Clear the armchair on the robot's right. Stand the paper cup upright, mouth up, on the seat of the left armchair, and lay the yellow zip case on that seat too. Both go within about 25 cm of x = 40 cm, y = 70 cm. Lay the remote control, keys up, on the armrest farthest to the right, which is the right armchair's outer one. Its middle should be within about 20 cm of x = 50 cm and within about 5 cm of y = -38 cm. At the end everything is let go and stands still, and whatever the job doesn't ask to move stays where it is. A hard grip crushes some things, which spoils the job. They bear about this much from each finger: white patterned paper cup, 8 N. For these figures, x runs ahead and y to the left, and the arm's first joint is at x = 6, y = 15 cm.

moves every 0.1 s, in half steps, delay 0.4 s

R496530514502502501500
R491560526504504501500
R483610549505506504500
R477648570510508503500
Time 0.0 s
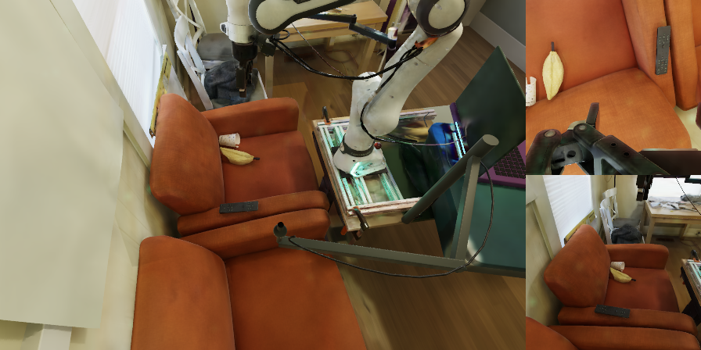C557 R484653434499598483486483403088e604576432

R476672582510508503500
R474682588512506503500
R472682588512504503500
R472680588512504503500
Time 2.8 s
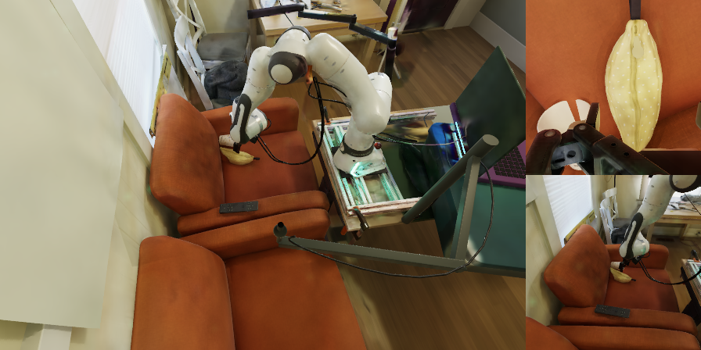C557 R468787482491599504466501406088e522627450

hold
hold
hold
hold
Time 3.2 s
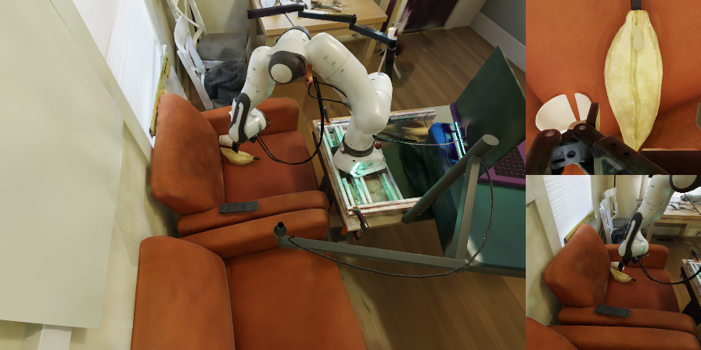C557 R466787483489599504467500406088e522628451

hold
hold
R499528502
R496556505500498500500
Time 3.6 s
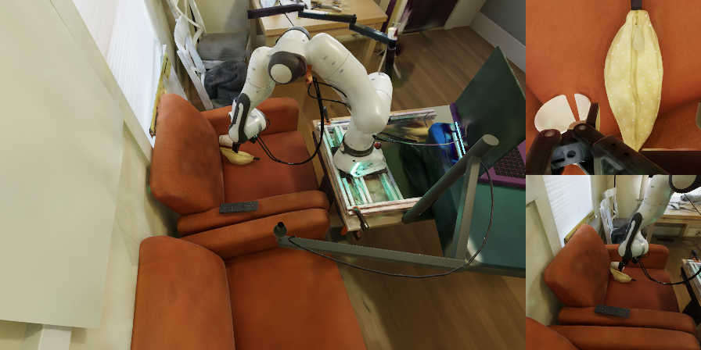C557 R466788483489599504467500406088e521629451

R492588506
R489612509
R487616511
R484610512
R480592511
R478576511
R479556509
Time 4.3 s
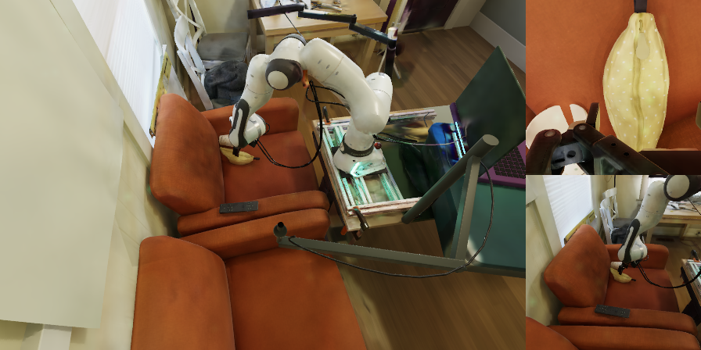C557 R466798483489599504467500406088e519637453

R481544507
R486528507
R488516505
R491508504
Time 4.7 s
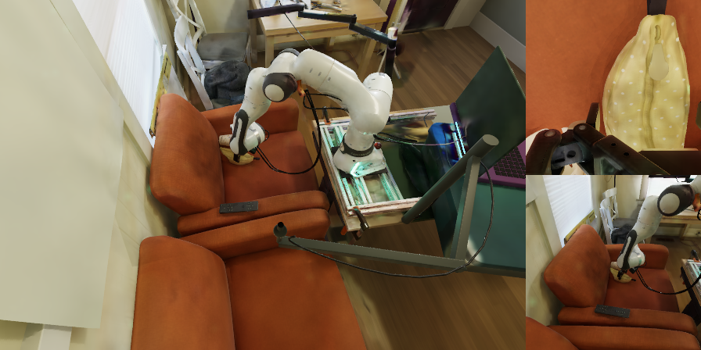C557 R465811483490599504467500406088e517650454

R493504502
R496502501498496499460
R500502500498498499460
R502502499499500498460
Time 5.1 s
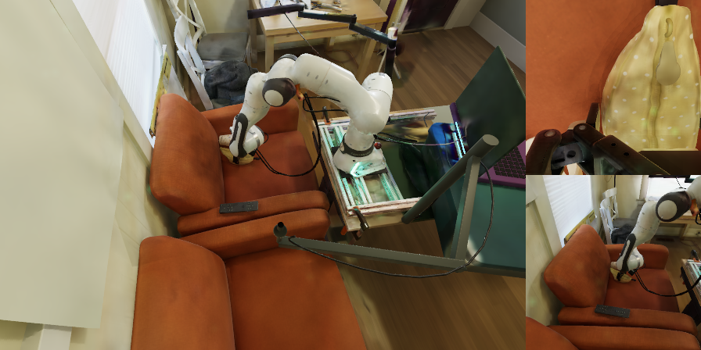C557 R464815484489599504467500406088e517655454

R503500497499502498460
R504500499501502498460
R502502499501502498460
R502502501501502498460
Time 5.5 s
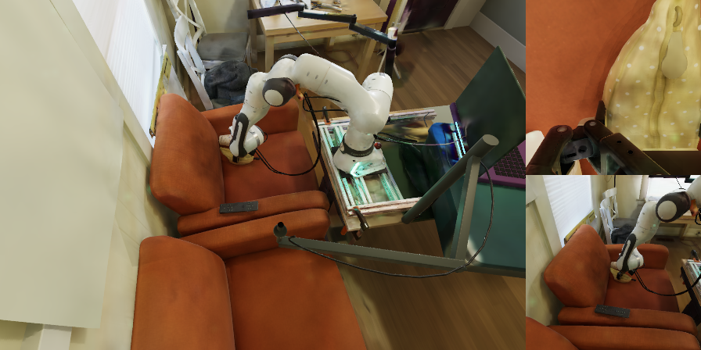C557 R463816484488599504469500405072e517656455

R502502501501502498460
R502502501
R502502501
R502502501
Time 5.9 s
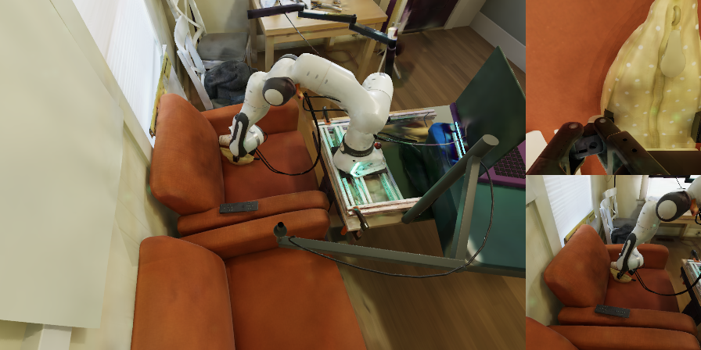C557 R463815484488599504469500405063e517655455

R502502501
R504502501
R504502501
R504502501
R504502501
R504502501
R504502501
R504502501
R504502501
R507470496
R512438493
R520386479501500498490
R529336462501498498490
R536306427501490498490
R543296394501484498490
R554304363501478498490
R562318347501474496490
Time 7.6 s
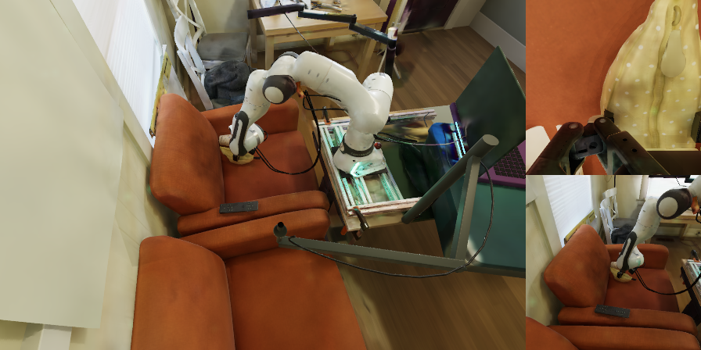C557 R463811484488599504469500405063e518650455

R567328344503472497490
R566334348503472497490
R567336354502474499490
R564336362502474499490
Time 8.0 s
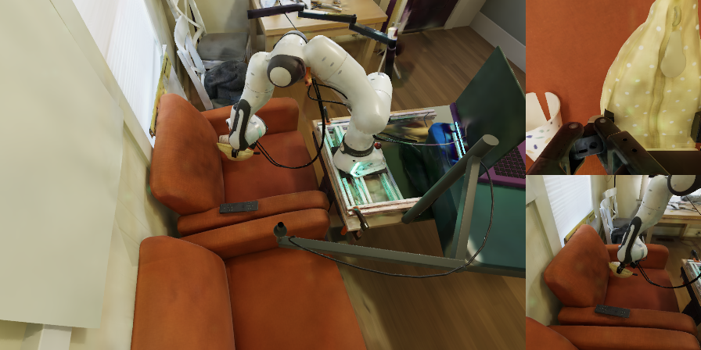C557 R464788471487599502477499403063e521628448

R567342361503476497490
R567346359501476496490
R569368347501476498490
R570386335499474498490
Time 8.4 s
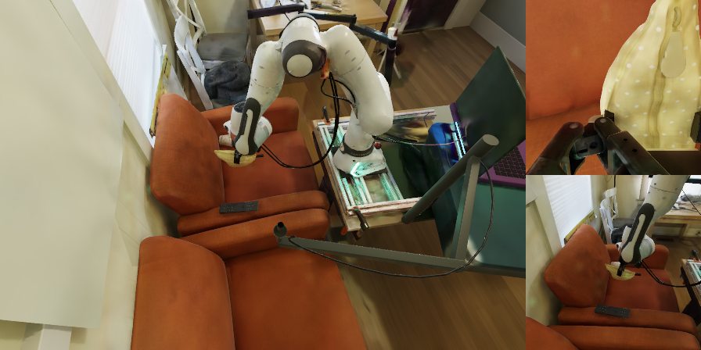C557 R468768447487599500493499400063e529609434

R573420329499476498490
R572444327499476498490
R570462326501476498490
R565474329501476498490
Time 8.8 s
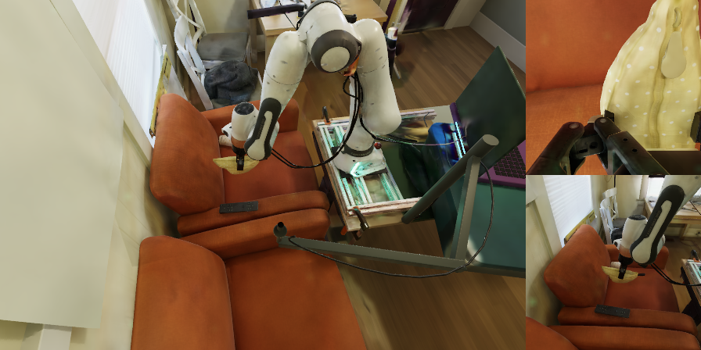C557 R472750424487599499508500400063e543594420

R559478329501476498490
R554478330501478498490
R548478331501478498490
R540480329501478498490
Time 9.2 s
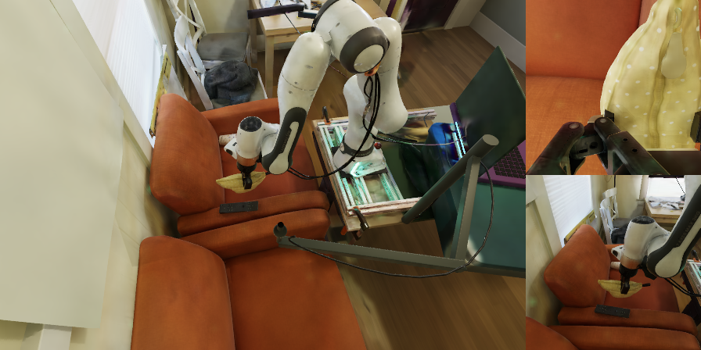C557 R480743395488599497524500403063e553589410

R536484328501476498490
R535488325502476499490
R534504323502476499490
R534518321502476499490
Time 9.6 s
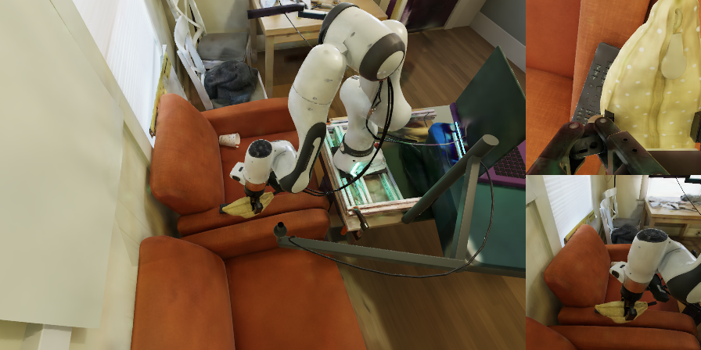C557 R488742367488599495538500407063e557589401

R530552330502474499490
R525582339502474499490
R516618357502474499490
R511640368504474499490
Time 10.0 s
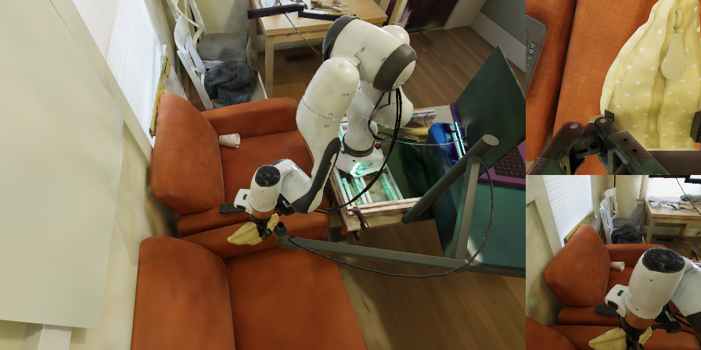C557 R494740340489599493551500414063e559592392

R504656379502476501490
R500662380501474502490
R498662394499478504490
R494660407499480504490
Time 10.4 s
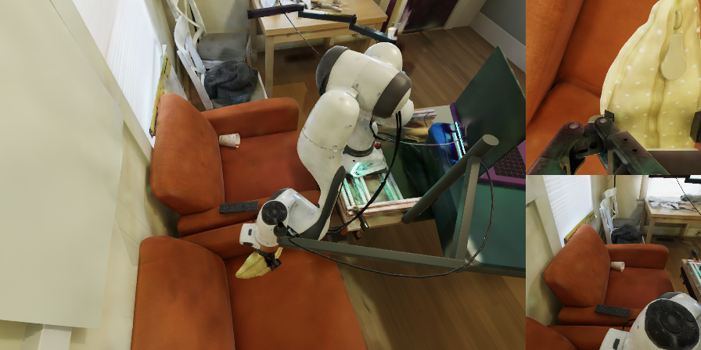C557 R499751316491599492563499422063e556603379

R492650429497484503490
R487640447496488505490
R486620461496492505490
R486602469496494505490
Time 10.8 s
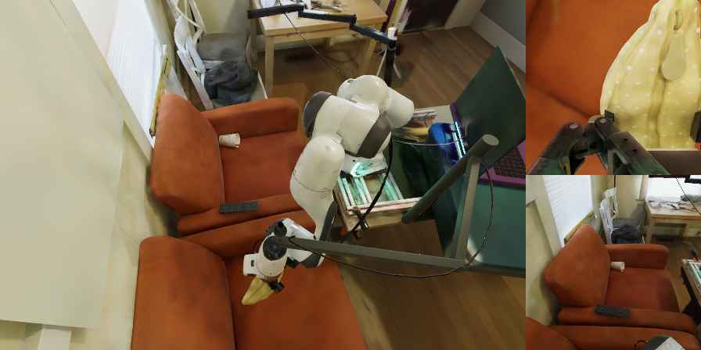C557 R502776302494600493571500429063e550624366

R487580472497494503490
R487562472497494503490
R486544474497496503490
R488532476497496503490
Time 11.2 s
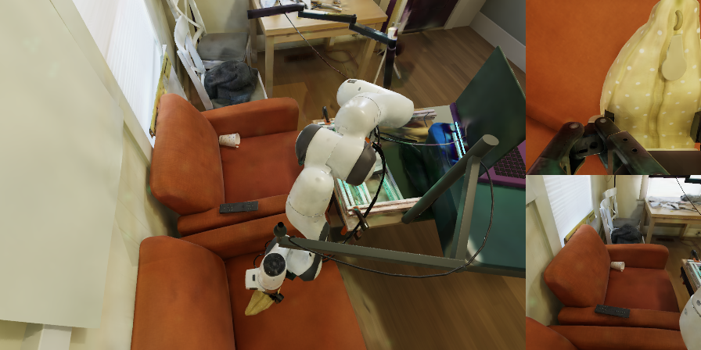C557 R503798297494600493573500432063e548644361

R489516478497496503490
R491504481
R491500481
R491500481
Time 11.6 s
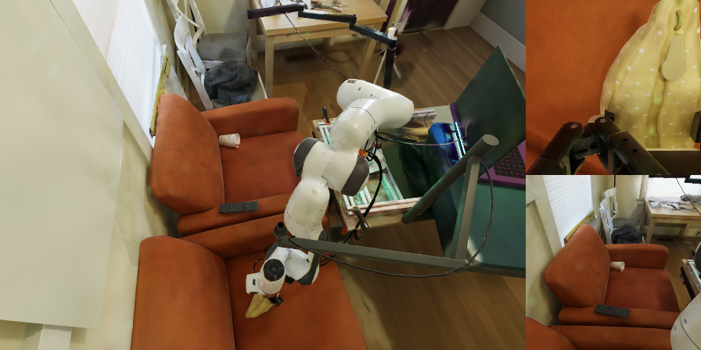C557 R502809296493599492573500432063e547656359

R491500481
R491500481
R491500481
R491500481
R491500481497496503526
R491500481497496503526
R491500481497496503526
R492500483499496504519
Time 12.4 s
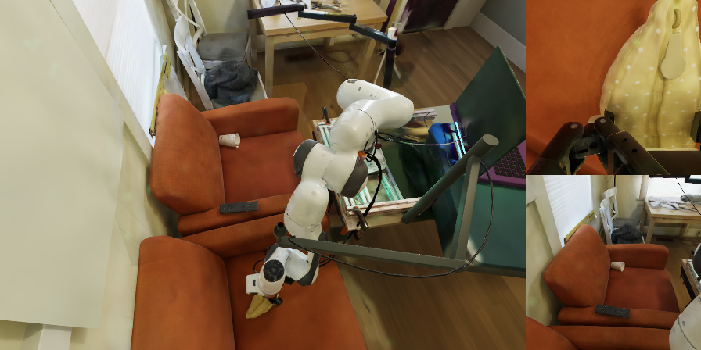C557 R502810296493599492573500432063e547658359

R497498489499496502510
hold
R503500503
R505500505
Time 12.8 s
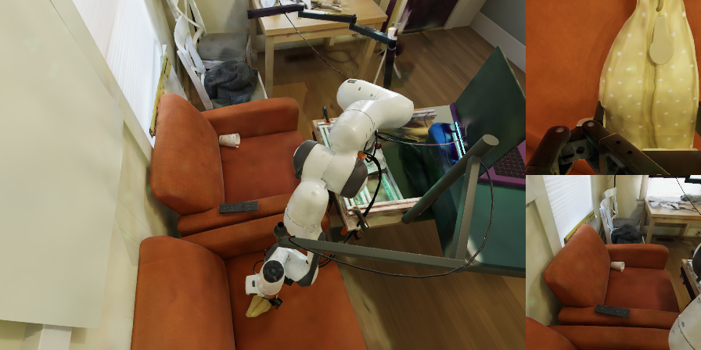C557 R501810294493599491574500432083e547658359

R502500507
R502500507
R500498506
R500498506
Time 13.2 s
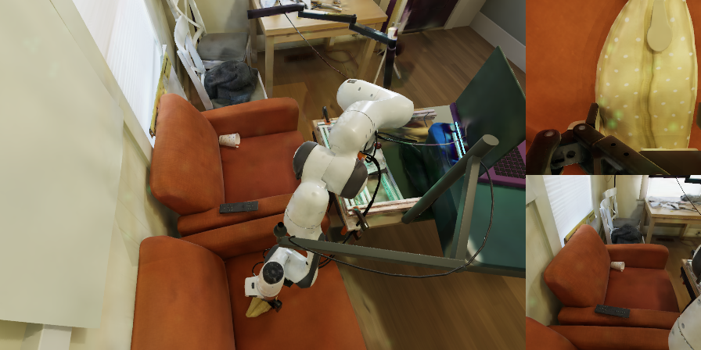C557 R501810293492599490575500434088e547659359

R504468509
R508436510
R512382516
R515336523
R515306545504510495500
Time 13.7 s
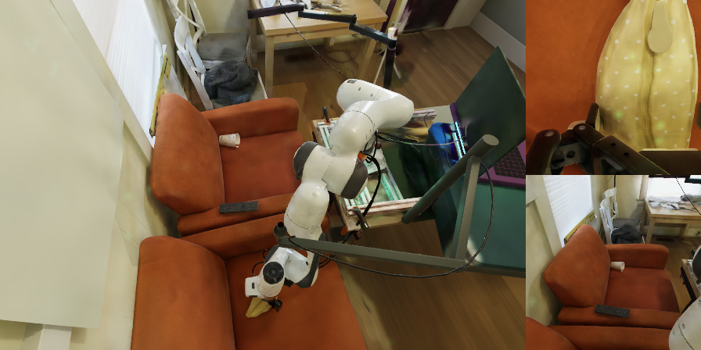C557 R501811293492599491575500434088e548658359

R514294570504518493500
R513300599508528488500
R511308619509536484500
R507318633509542482500
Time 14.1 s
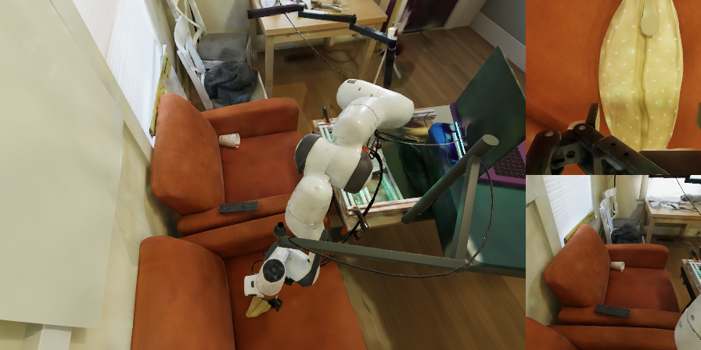C557 R500798292491599490575500434088e548648360

R502326637509544482500
R491344647509546482500
R481360654509548482500
R466390663507548483500
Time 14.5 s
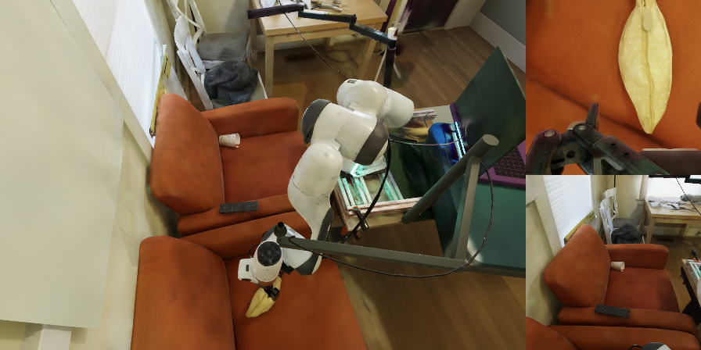C557 R497771301494600493566499425088e550623367

R452414667507548483500
R444436669506546485500
R440450666506546485500
R443460655506542485500
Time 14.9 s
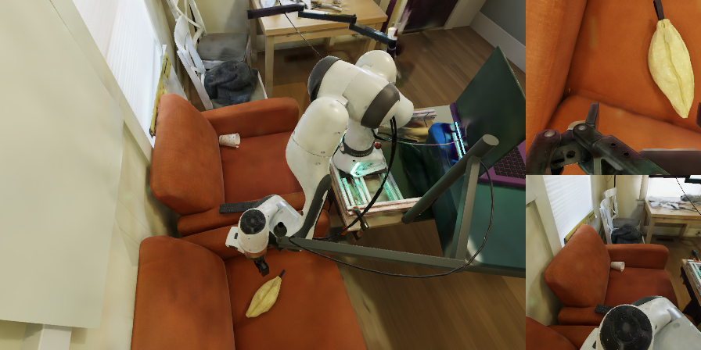C557 R491750321501600498549498413088e552605380

R447468641506540485500
R456484623504536486500
R460496609503532488500
R471514590503528488500
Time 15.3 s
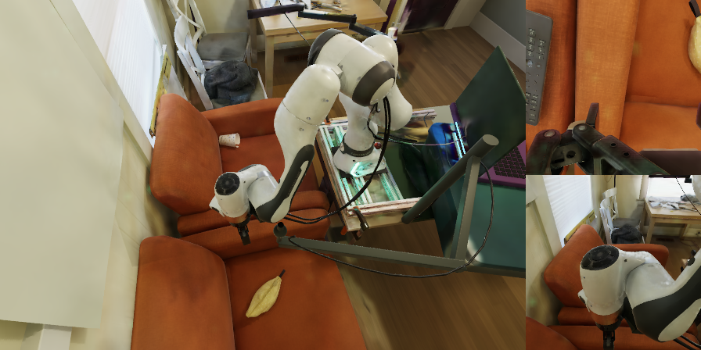C557 R480740347507600501528499404088e551597392

R477528577503524490500
R482534559503520490500
R483538549502516492500
R488528530502510494500
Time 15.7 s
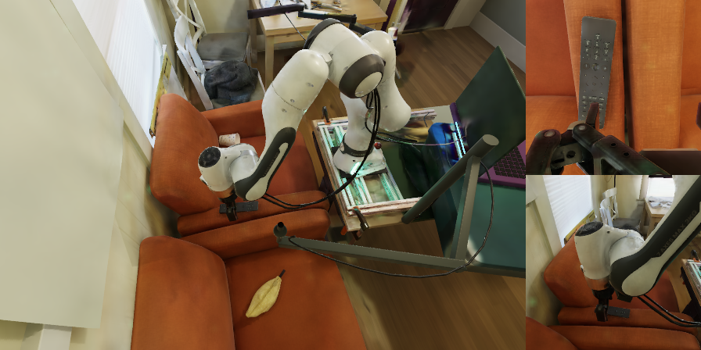C557 R472738367513599501510500400088e547596398

R492516514501506496500
R495506505
R496502499
hold
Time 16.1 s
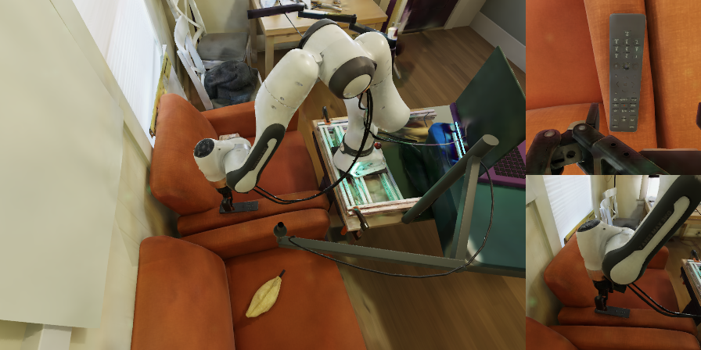C557 R469742377516599501500501400088e544598400

hold
hold
hold
hold
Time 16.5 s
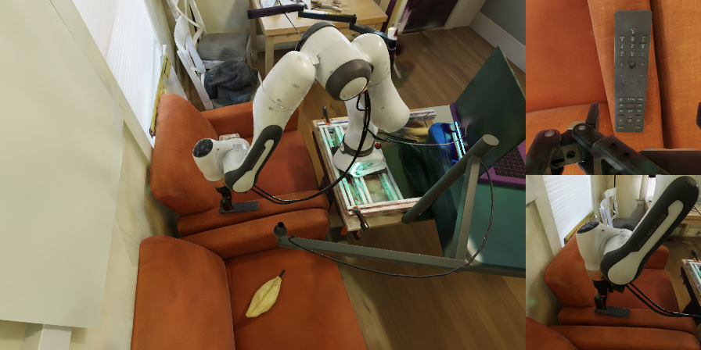C557 R468744378517599501499502400088e543599400

hold
hold
hold
hold
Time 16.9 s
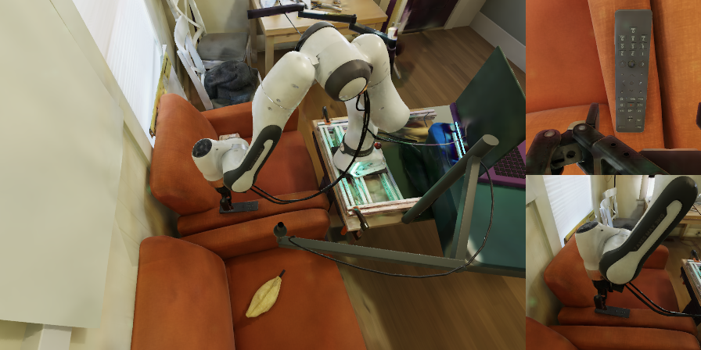C557 R468744378517598501499502400088e542600400

hold
hold
hold
hold
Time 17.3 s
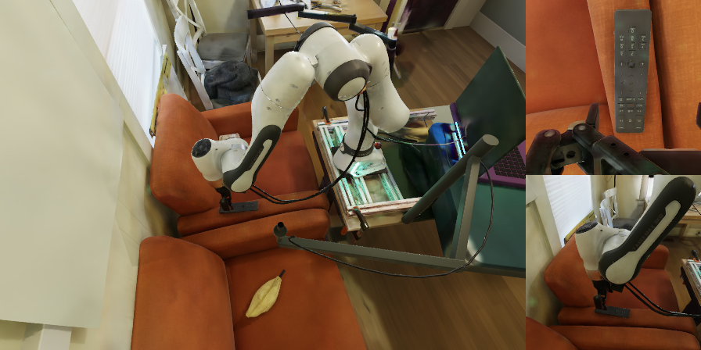C557 R468744378518598501498501400088e542600400

R513524506499500498480
R524552511497500495480
R536580514495500495482
R539598515493498494492
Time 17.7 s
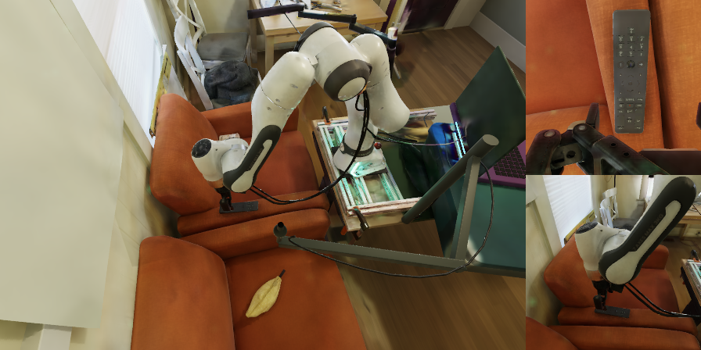C557 R468744378518598501498501400088e542600400

R532598513494494498500
R523588508496494501500
R514568504497494503500
R506552500496494505500
